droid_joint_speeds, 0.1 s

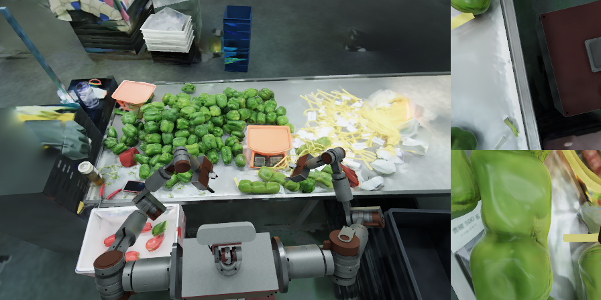R joints 143 -48 -111 -85 72 102 -36, 525 -394 129, 25 39 -89, 85 -53 0, 84. L joints -140 -93 141 -101 -60 105 24, 446 49 223, -10 -43 -90, -97 23 0, 84. Camera -134 -2 1368, 57 -2 -82, -7 -100 -3

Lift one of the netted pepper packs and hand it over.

[-0.09, 0.01, -0.01, -0.04, 0.00, -0.08, -0.01, 0.00, 0.00, 0.00, 0.00, 0.00, 0.00, 0.00, 0.00, 0.00]
